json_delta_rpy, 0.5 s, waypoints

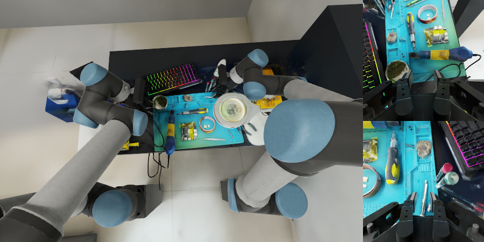R 508 -128 62, -4 46 -89, 100 -2 -5, 26. L 393 195 173, -4 -46 -89, -100 8 0, 40. Camera 75 56 898, 32 0 -95, -5 -100 -2

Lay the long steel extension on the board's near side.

{"right": {"position": {"x": -0.4, "y": 0.2, "z": 0.0}, "rotation": {"roll": 0.2, "pitch": 0.0, "yaw": 0.2}, "grip": 0.31}, "left": {"position": {"x": -0.5, "y": 3.9, "z": 3.1}, "rotation": {"roll": -0.1, "pitch": -0.6, "yaw": 0.6}}}
